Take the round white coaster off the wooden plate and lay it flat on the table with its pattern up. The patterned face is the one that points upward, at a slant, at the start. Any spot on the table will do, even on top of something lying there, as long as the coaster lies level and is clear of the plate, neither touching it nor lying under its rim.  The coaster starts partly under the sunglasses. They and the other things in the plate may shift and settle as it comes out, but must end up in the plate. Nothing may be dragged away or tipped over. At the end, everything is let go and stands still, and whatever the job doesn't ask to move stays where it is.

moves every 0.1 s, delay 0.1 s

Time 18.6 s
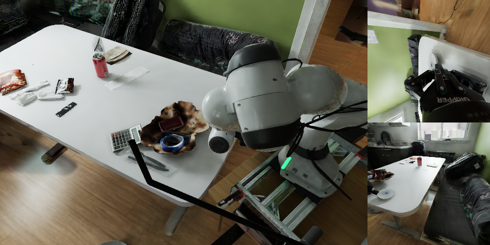C546 R553723466529546584485589457008e539595354

hold
hold
hold
R500499500501500500514
R500499501
R501499502500500500512
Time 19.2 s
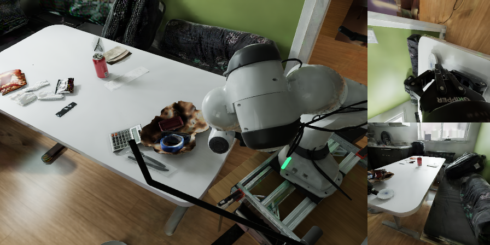C546 R552724466528546584485589456012e539595354

R502496506
R502494504
R500493500
R498487492
R496482485
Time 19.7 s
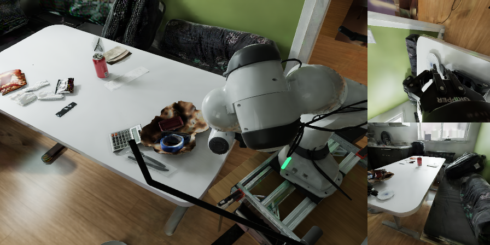C546 R552725464528548583484588455020e539594354

R494468479
R495456476
R499441477501500497528
R504432478500501497528
R510432482499502497540
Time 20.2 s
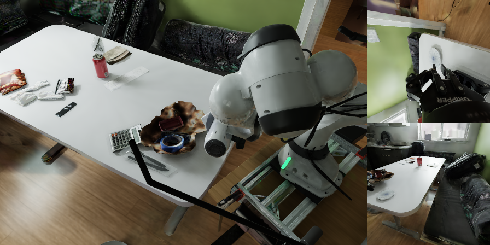C546 R545715459526546585483589458028e547582355

R516438483497502496540e570418551
R520459486496502495540e553441544
R521478490496501494536
R520491494498501494526
R516493501500500495517
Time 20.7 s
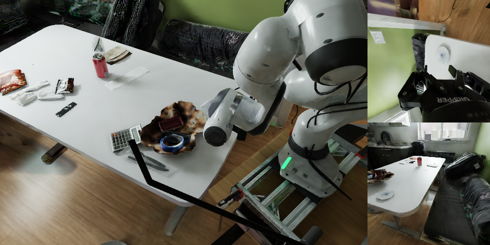C546 R545699454527548584480588456076e565561364

R513492504502499495507
R512492505502499495500
R509494504502499496500
R505496502
R502498501
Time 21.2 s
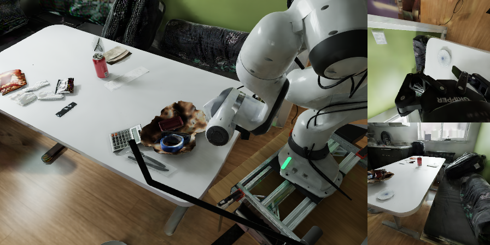C546 R548698454529547584484589456088e567560365

hold
hold
hold
hold
hold
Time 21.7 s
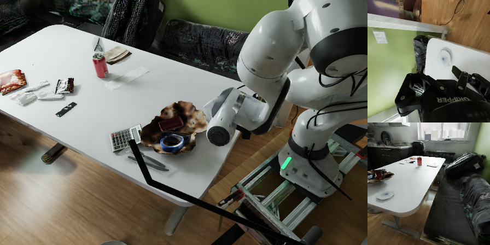C546 R549697454529546584485589457088e567559366

hold
hold
hold
hold
hold
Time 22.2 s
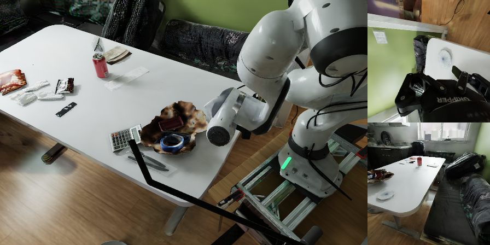C546 R549697454529546584485589457088e567559366

hold
hold
hold
hold
hold
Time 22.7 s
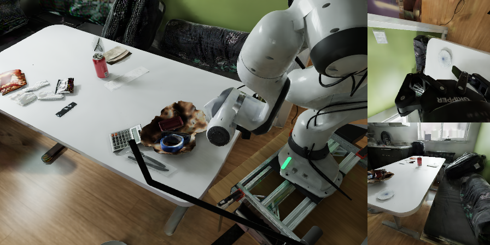C546 R549697454529546584485589457088e567559366

done
